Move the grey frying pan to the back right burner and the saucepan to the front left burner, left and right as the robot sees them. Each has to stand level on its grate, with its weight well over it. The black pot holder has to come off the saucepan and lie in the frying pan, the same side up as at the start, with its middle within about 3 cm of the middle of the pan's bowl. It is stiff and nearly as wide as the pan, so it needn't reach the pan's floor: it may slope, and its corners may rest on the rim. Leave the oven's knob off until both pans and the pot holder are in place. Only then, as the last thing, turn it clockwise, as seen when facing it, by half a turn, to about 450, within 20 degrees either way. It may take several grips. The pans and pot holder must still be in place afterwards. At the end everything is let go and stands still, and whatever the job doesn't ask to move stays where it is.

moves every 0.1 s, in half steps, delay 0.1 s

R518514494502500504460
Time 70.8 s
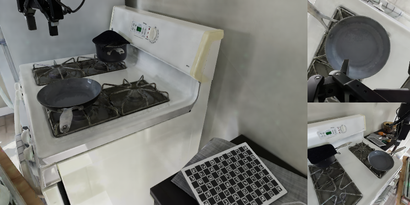C533 R421538393494600495412497548087e381458285

R535528491507500509460
R557546485511500515460
R571558483514498519464
R573560485516498519472
R573562487516498521481
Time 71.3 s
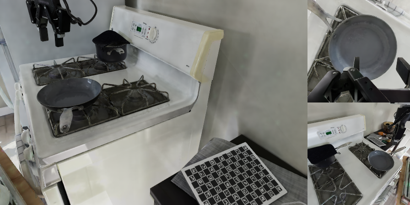C533 R430545390487599500413488548049e383458286

R571562489516498521490
R571562489516498521500
R573562491516498521500
R575564491518498518500
R575562491516498519500
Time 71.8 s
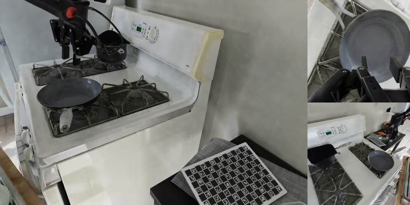C533 R443556386474596509415473546039e389456290

R575566491516498519500
R574564493516498519500
R568558496514498517500
R558544501511498513500
R543540508509498511500
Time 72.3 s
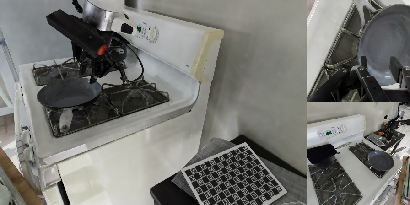C533 R453567382463591517419459543039e397453297

R530536515509498509500
R522534516509498507500
R519530514509498505500
R517526514506498503500
R517522514506498503500
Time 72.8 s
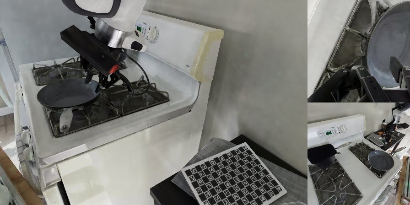C533 R455573382458588520422453541039e403452303

R515520515506498503500
R515520515506498503500
R515518515506498503500
R515514515
R515508515
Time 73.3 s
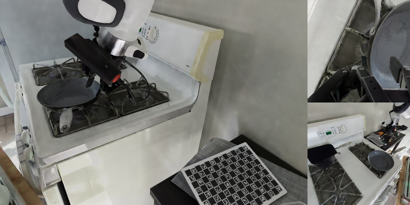C533 R455576382455587522423450540039e405452306

R515504515
R513502515
R513502515
R511502511
R509502507
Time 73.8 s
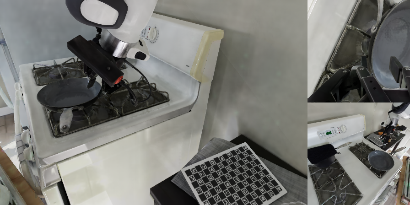C533 R456576384455586523423450539039e406452308

R504502504
hold
hold
hold
hold
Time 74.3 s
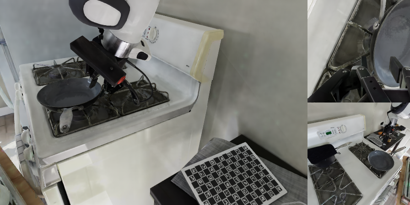C533 R457577384455586522423450539039e407452309

hold
R486518503500502500500
R474538506
R465556509
R457568510
R461564508
R468554505
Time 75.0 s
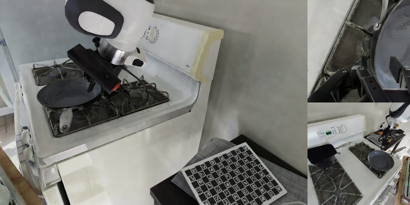C533 R453584387455586524423449539039e409453312

R476540502
R480530502
R484522502
R486518499
R488512499
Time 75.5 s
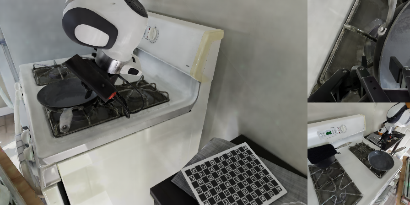C533 R450589388455586523423449539039e411453316

R488510497
R490506497500500498460
R490506497500500498460
R488506497500500498463
R487506495500500500472
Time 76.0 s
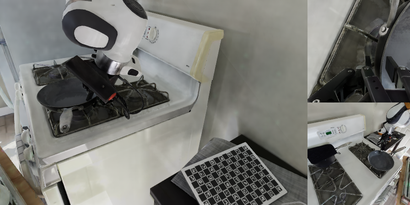C533 R450590388455586523423450539019e411453316

R489504495500500500481
R494500497500500500490
R494500497500500500491
R496500496500502500491
R496500496500502500491
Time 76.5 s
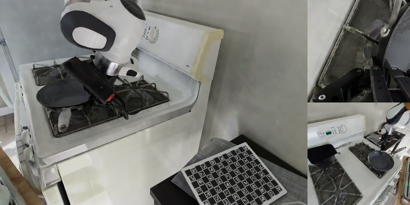C533 R449591388455586523423450539009e410453316

R496500496
R498500496
hold
hold
R500486498500500504491
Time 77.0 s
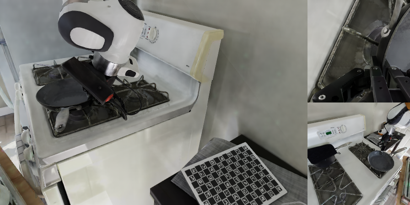C533 R449590388456587524423450540008e410453315

R500474498503500508491
R500450498503500508491
R500428500503500508491
R500428502503500506491
R503434506
R503446508
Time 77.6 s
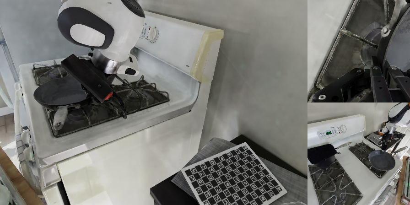C533 R448587387455586524423449539008e409453313

R503456506
R502464502
R502466502
R502468504
R505474506
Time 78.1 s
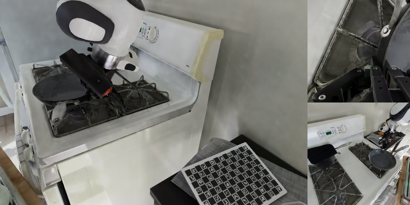C533 R448583387454585524424448539008e407452311

R505484506
R502494502
hold
R502506498
R502506500
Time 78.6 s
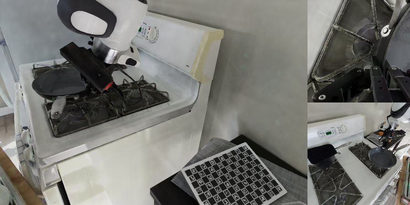C533 R449581387453585525425447539008e406452309

R502506500
R500506500
R500506502
R500506502
R500504502
R500504502
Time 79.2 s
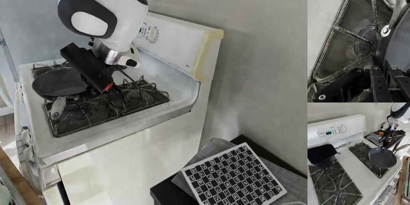C533 R449581387453585525425447540008e407452309

hold
R500500504
R502498504
hold
hold
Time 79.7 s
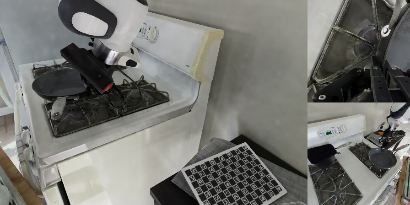C533 R449581387453585524425447539008e407452310

hold
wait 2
R523502512500506500491
R546502522500514500491
R572502535500522500491
R587502544500528500491
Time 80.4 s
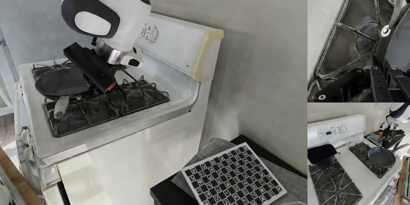C533 R453581389454585526426447541008e409453312

R595504549500532500491
R572506539498526500491
R572508539498526502491
R576508541498530502491
R589506546498534502491
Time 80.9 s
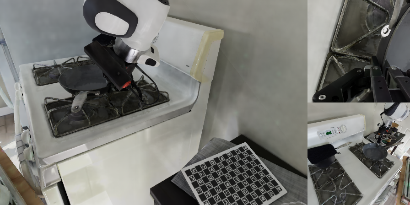C533 R466581396458585533432447551008e414454320

R572504535498528502491
R576506535498528502491
R580506539498530502491
R591506544498534502491
R571504533498528500491
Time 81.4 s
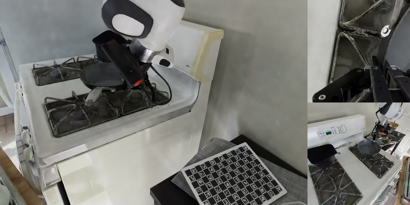C533 R480582402463585538440447560008e419456328

R571508533500528500491
R567510532500528502491
R565510530500528502491
R559518525500524502491
R548524520500520502491
